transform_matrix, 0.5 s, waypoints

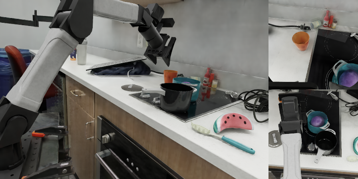R 532 271 136, 74 37 -56, 45 -89 1, 66. Camera 135 -426 234, 35 89 -28, 93 -35 7
matrix: 0.497 0.451 0.741 0.532 0.258 -0.893 0.370 0.271 0.828 0.007 -0.560 0.136; gripper: 0.066

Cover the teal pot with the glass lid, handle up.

matrix: 0.420 0.624 0.659 0.447 0.338 -0.781 0.525 0.357 0.842 0.002 -0.539 0.082; gripper: 0.053
